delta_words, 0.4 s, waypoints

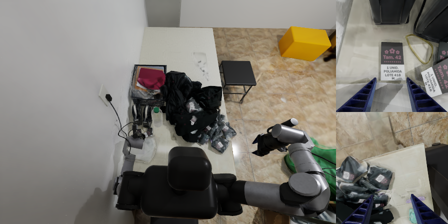R 532 937 212, 0 100 0, -29 0 -96, 60. L -253 1232 384, -8 87 49, 99 0 17, 51. Camera 1252, 0 90 44, 100 0 0

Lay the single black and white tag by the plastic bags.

R right 0 open 1 L right 1 down 12 away 1 tipaway 0 close 1
